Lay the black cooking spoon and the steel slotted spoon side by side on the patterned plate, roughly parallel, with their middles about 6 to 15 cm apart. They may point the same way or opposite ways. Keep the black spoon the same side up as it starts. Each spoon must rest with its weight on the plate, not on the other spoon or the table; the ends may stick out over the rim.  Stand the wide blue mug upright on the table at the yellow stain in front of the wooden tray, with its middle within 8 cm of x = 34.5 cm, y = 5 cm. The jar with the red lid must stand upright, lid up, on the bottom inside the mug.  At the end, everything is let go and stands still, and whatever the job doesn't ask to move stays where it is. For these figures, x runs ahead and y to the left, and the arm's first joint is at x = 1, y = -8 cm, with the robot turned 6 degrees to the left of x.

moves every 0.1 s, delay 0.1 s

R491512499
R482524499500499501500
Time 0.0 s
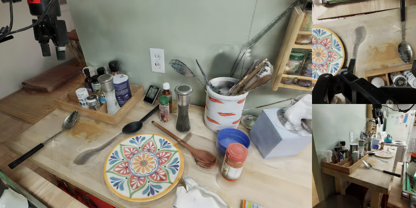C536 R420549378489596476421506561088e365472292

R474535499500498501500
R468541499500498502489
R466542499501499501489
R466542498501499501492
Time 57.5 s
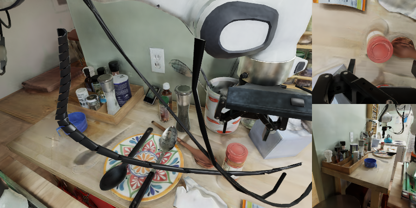C536 R549590332500600499407501537088e432492326

R498499500
R498499500
R498499500
R498499500
R498499500
R498499500
R498499500
R498499500
R498499500
R498499500
R497500500
R498500499
R498501500
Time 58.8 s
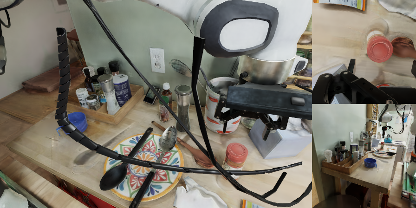C536 R548590332500600499407501537088e432492326

hold
hold
hold
hold
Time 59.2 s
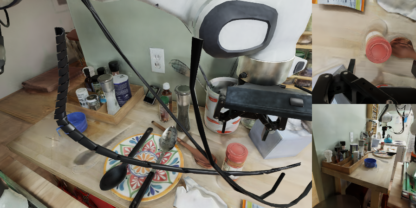C536 R548590333500600499407500537088e432492326

hold
R501515500
R500530500
R501542500
R504551500
R508555500
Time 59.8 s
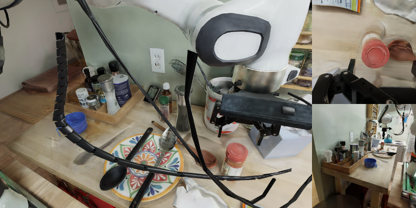C536 R545598333498600499407499537088e433493326

R510548500
R511539500
R511525499
R511514499501499497500
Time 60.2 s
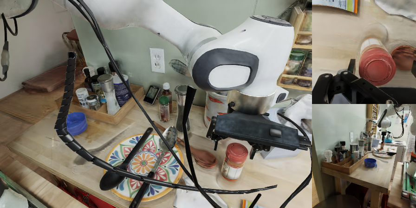C536 R545610333498600498407499538088e436496328

R511507499502499497500
R511505499502499498500
R510505499502499498460
R510505499501499498460
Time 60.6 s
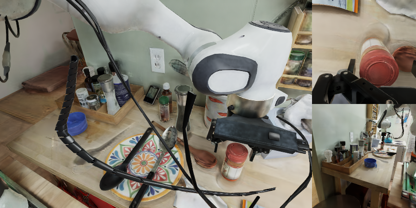C536 R545610333499600498408499538085e436497328

R509505499501498498460
R507505499501498499460
R505504500500499499460
R504502501500499500460
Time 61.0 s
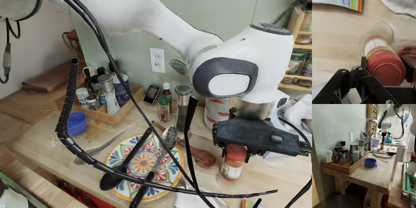C536 R547611332500600499407501537056e437497327

R503502501500500500460
R503502501500500500460
R502502501500500500460
R501502501
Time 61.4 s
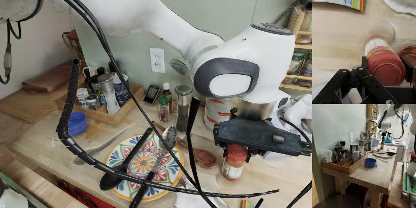C536 R548611332501600499407501537056e437498327

R500502500
R499502500
R499502500
R499492500
R499482500
R499465500
R498448499
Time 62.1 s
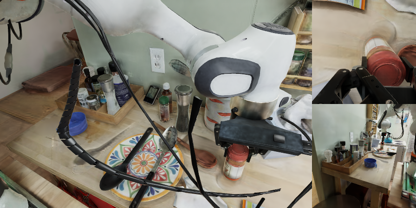C536 R549610333502600500407502537056e437497327

R495452498
R491460496
R488473494
R487482494498501503490
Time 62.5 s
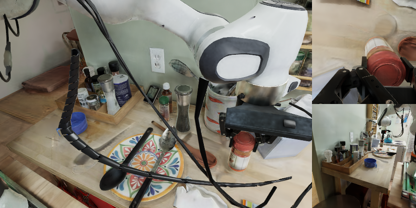C536 R551601334503600501407502536056e436496327

R487486494498501503490
R487486494498501503490
R490486494
R492488496
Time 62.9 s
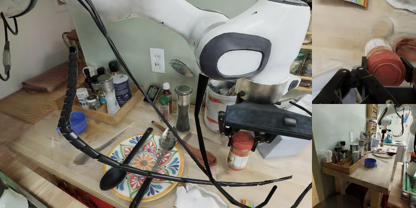C536 R549600333500600500407500536056e435495326

R494493498
R495498500
R496503501
R498504501
